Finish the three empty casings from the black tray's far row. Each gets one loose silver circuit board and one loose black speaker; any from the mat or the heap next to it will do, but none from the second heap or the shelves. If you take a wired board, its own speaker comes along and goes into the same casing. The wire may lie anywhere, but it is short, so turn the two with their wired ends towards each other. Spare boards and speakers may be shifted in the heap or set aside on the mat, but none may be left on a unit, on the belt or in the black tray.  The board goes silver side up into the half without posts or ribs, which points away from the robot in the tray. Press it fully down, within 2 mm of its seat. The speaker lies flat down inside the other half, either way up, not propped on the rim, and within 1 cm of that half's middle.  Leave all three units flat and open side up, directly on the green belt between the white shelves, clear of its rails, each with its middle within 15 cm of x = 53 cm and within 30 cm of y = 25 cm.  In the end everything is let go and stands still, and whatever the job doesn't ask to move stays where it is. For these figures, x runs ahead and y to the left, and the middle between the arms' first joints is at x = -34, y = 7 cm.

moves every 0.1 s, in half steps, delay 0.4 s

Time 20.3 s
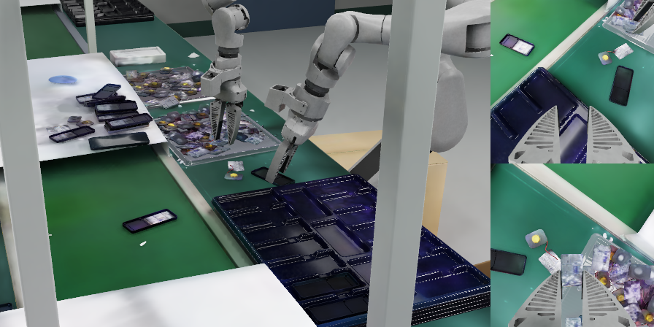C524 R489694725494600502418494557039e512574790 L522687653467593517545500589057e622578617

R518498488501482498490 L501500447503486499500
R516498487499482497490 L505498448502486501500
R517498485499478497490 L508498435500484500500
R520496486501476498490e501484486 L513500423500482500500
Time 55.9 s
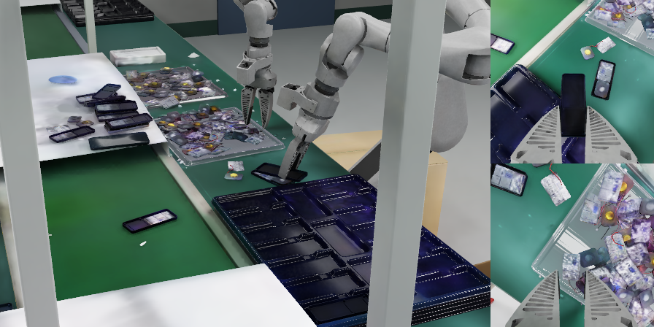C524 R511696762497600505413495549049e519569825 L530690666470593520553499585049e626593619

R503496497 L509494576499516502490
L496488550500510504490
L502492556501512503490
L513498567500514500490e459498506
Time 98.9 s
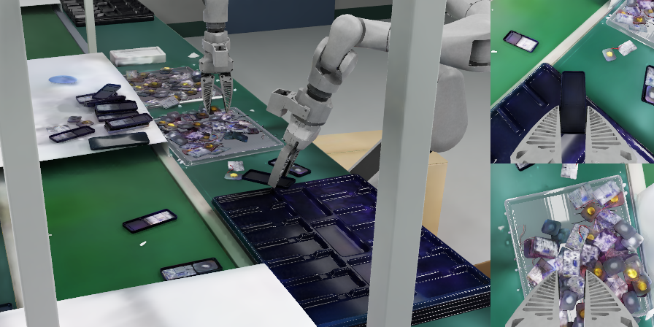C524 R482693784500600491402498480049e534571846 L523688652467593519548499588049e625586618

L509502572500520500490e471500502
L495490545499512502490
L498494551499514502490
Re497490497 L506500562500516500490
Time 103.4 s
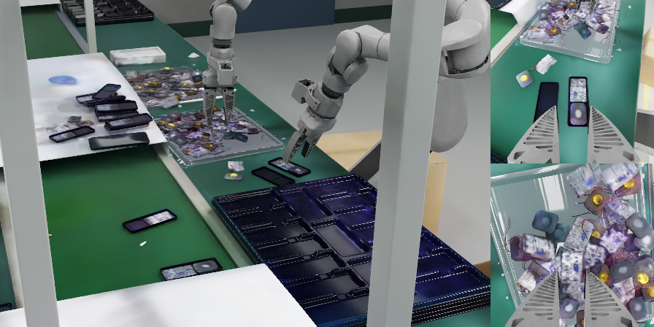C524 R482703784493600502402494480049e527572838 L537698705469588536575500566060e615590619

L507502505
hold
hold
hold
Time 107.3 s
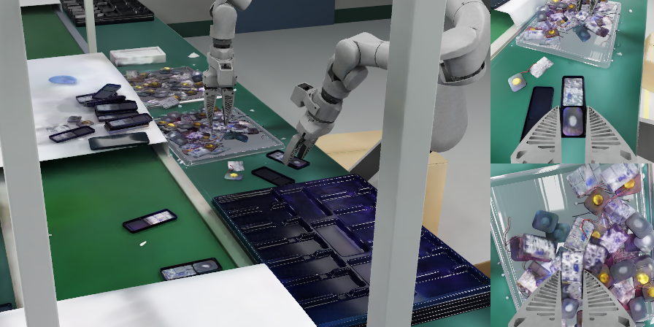C524 R482703784493600502402494480039e527572838 L536700710467587537573499568049e612594620

L438494467500476500490
L432496465500474500490
L454494480500482500490e484516509
R500488500 L452496479500482500490e484518509
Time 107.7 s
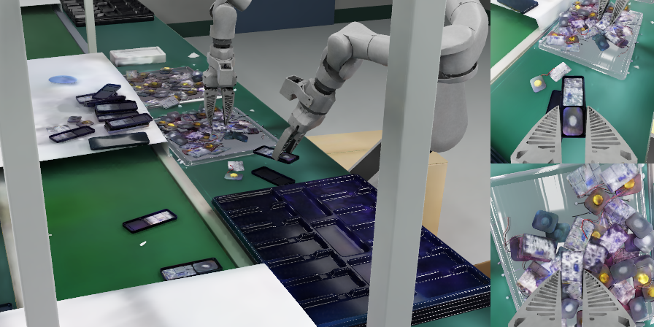C524 R482703784493600502402494480039e527572838 L527695705461587531562500578049e609593620

R500474500 L454506476501478498490
R497464501 L439502468501476498490
R497476503 L458498481502484501490
R505478482500496500490 L452494481502482501490
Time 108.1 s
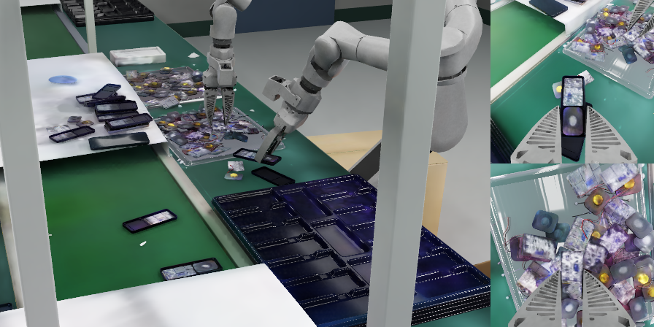C524 R482702784493600502402494480039e527571838 L515694699456587524549500587049e605595622

R518478464501492498490 L444496474500478500490
R522472449501488498490 L431496469500474500490
R514480465501492498490 L453494482502484501490
R516490459501492498490 L453494482502484501490
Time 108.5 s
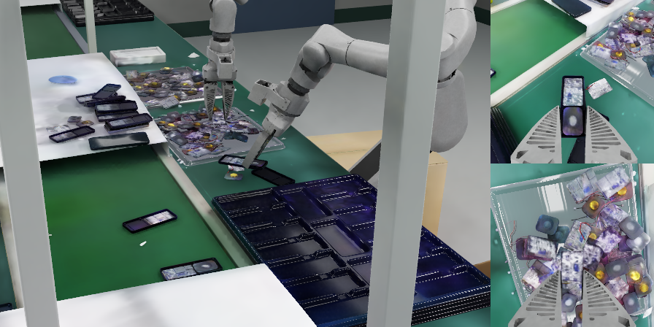C524 R482697783493600502402494480039e527569838 L506695693454587518537500593049e601598624

R521498446500490500490e479510471 L442496473500478500490
R529502436501486498490e476514463 L431494469500474500490
R525508463501492498490 L453494484502482501490
R526506461501492498490 L453494482502482501490
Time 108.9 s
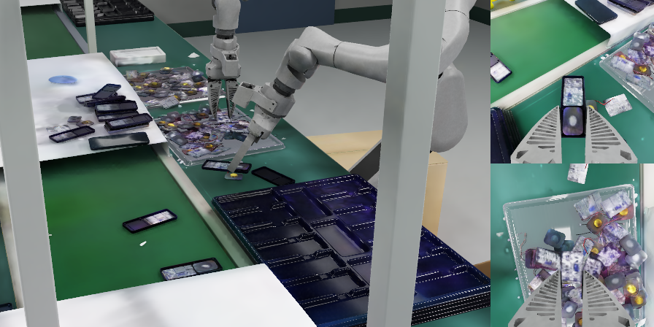C524 R486693775494600502404495474039e525567835 L495696688452587511523500597049e595599627

R527504446501490498490 L444496474502478501490
R529504436501486498490 L432494470502474501490
R520504460503490499490 L455494485502484501490
R520504459503492499490 L453492484500484500490
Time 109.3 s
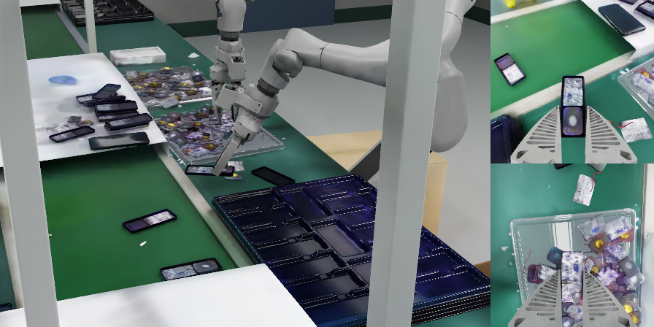C524 R490693764495600501405495468039e521568829 L484696682451587504508500600049e589600630

R524502445501490498490 L442494473500478500490
R527504435501486498490 L432494471502474501490
R520504459501490498490e489516468 L456496485503482499490
R523502457501492498490e490518466 L455498485503484499490e459476533
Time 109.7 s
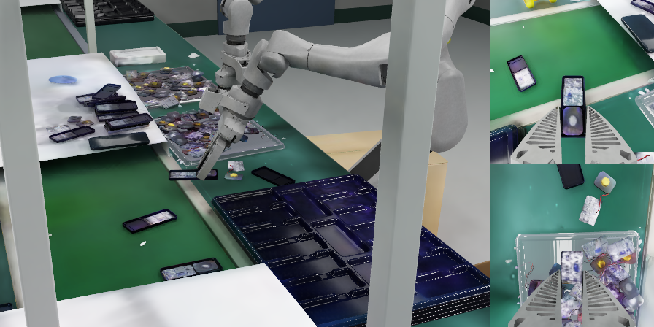C524 R495693754496600501408496461039e517569821 L474696676450587497494500600049e583600635

R526504450501490498490 L443500476500480500490e450472545
R531504437501488498490 L426492469501474503490
R523504457501492498490 L449492489502484501490
R523504457501490498490 L465516495502492501490
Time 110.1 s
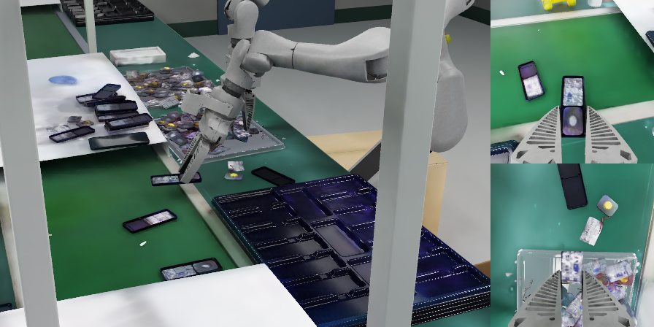C524 R499693742497600500411497454039e514570812 L464696670452587490480500598049e575599642

R526502444501488498490 L467538491500496500490
R531502431501486498490 L466548487500494500490
R524502456501492498490 L475524497
R524506456501492498490e500518461 L488510504
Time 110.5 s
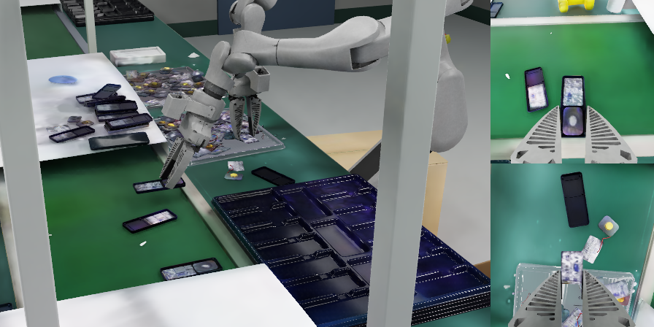C524 R503693732497600500414498449039e513572803 L453697665453587484467500594049e566595651

R527508442501488498490e502524449 L494508504
R530510439501488498490 L497510501
R522508459501492498490 L497506501
R514516469501494498490
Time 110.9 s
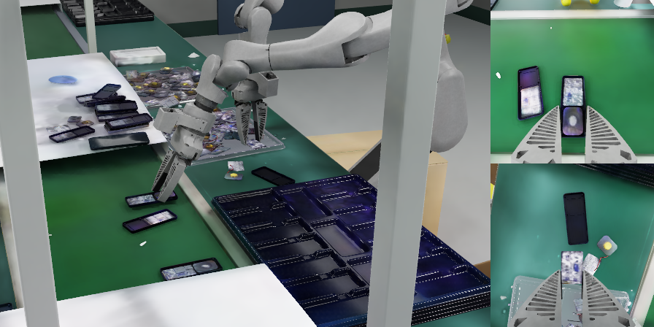C524 R508693722498600500418498443039e512574793 L449705663454587482464500593049e562595660

R512524470500494500490
R513526473498494499490
R511522476
R507516481498496499490
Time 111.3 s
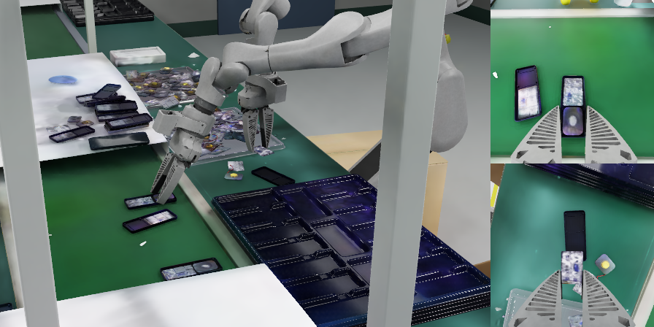C524 R512694712499600501421500438039e513577785 L448706664454587482464500593049e561595661

R505512482
R504510484
R504510489500496500490
R504510489
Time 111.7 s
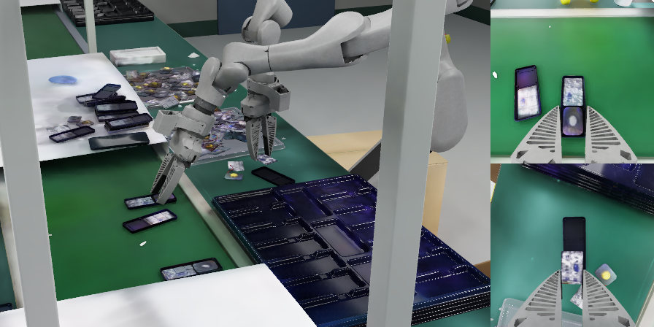C524 R514699708500600500423500436039e514580781 L448706664454587482464500593049e561595661

R504510489
R505510491
R504508495
R501504496
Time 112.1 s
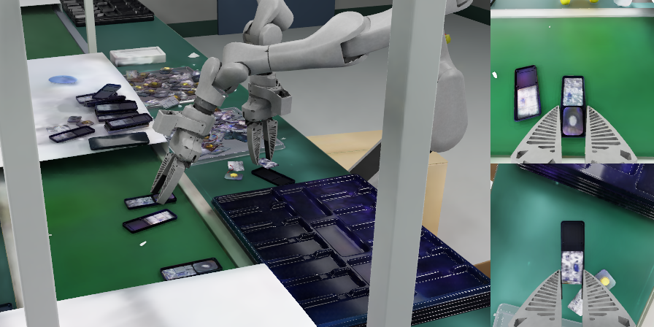C524 R515700706500600500424500435039e514582779 L448706664454587482464500593048e561595661

hold
hold
hold
R496514499 L500500500500500500514
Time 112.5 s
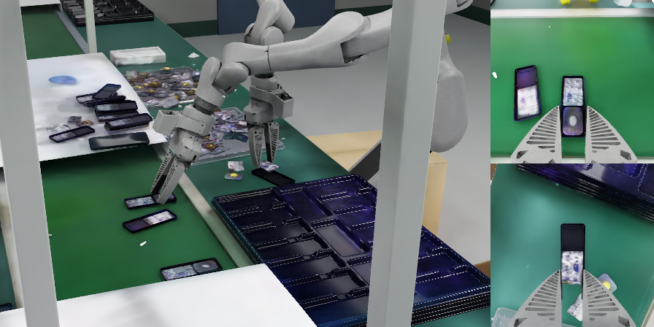C524 R516702705500600500424500435039e515583777 L448706664454587482464500593048e561595661

R496526500501498503490 L500500500500500500513
R497526503 L503470497500500500511
R499516502 L507442494
R497510503 L511438494
R499506504 L526448482501508498500
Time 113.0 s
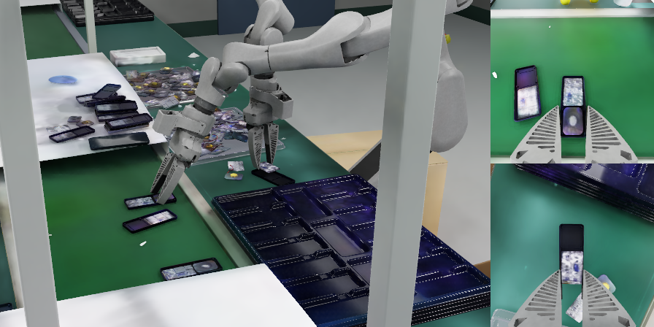C524 R515703704499600500424499435039e515584777 L448706664454587482464500593054e561595661

R499504502 L541452471501512498500
R497504501 L546454458500510500500
R499502502 L555474453500512500500
R499502504 L562496451501516498500
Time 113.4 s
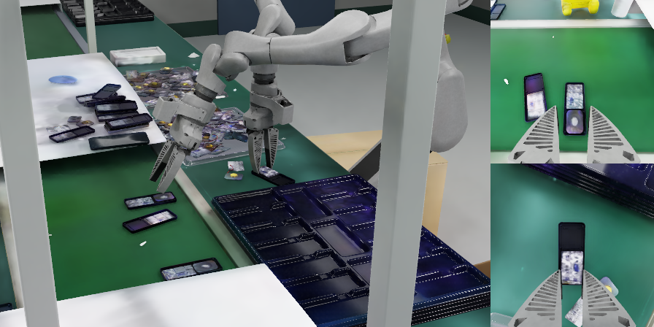C524 R515706704499600500424499434039e515585776 L449696663453586483465500594060e564593654

L567504449501516496500
L546502460499510497500
L546500460499512497500
L555500459501516498500
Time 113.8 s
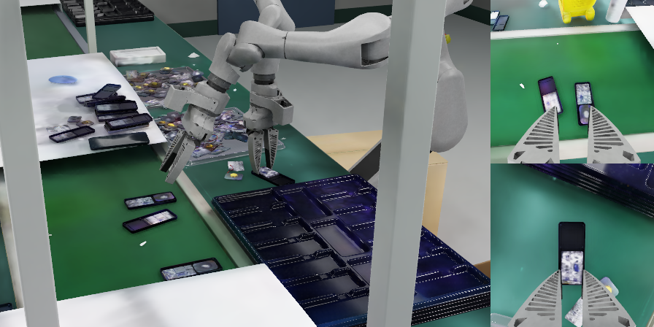C524 R515706704499600501425499434039e515586776 L457688656451586487474500596060e573591641

L561500447499514497500
L548502459498510499500
L540502468498510499500
L537502471501510498500
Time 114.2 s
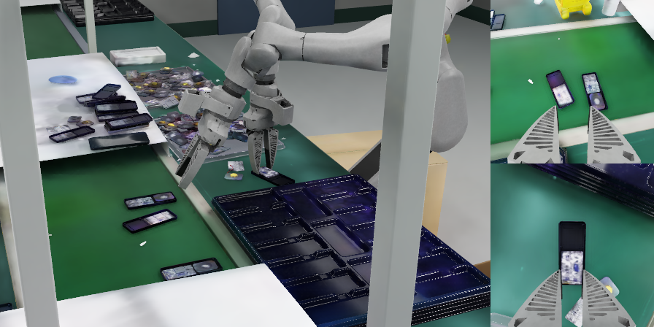C524 R515706705499600501425499434039e515586776 L466688648450586492483499599060e583590632

L534502473501508498500
L530500477
L525500484499504497500
L522502487499506497500
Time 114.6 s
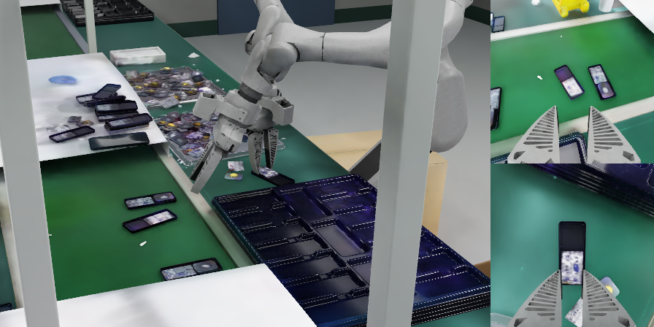C524 R515706705499600501425499434039e515586776 L474687641450586496491500600060e592587626

L517502489
L515502489
L514502491501504498500
L516502493
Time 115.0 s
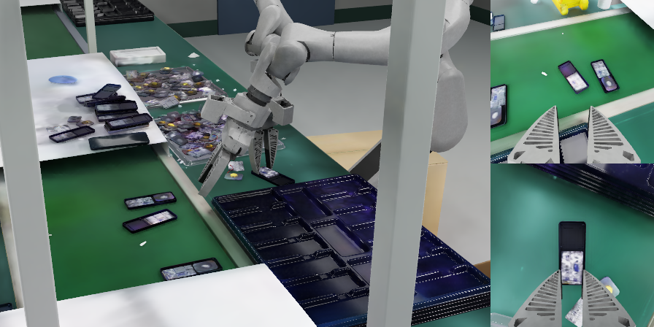C524 R515706705499600501425499434039e515586776 L478687637450587498495500600060e597586623

L516502491
L513502494498502499500
L508502497
L506504500
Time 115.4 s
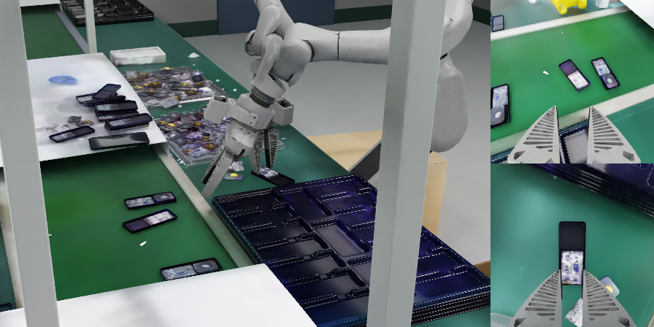C524 R515706705499600501425499434039e515586776 L480687635450587499497499600060e599585622

L506504500
L506504500
L506504502
L504504501
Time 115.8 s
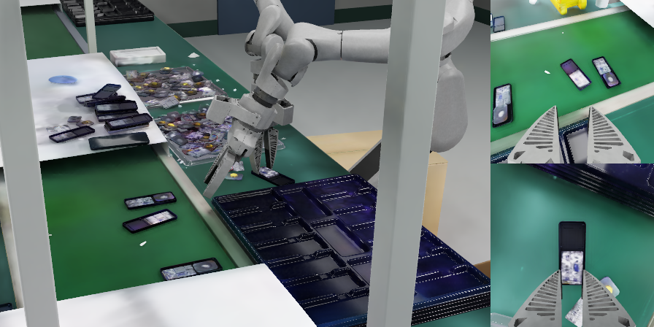C524 R515706705499600501425499434039e515586776 L481687634450586499498500600060e600585622

L504502500
hold
hold
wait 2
R500500500500500500514
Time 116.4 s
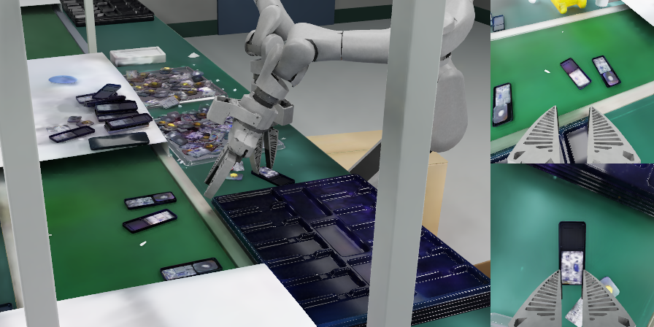C524 R515706705499600501425499434039e515586776 L482687634450587499498500600060e600585622

R500500500500500500508
R500500500500500500506
hold
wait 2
R510492487
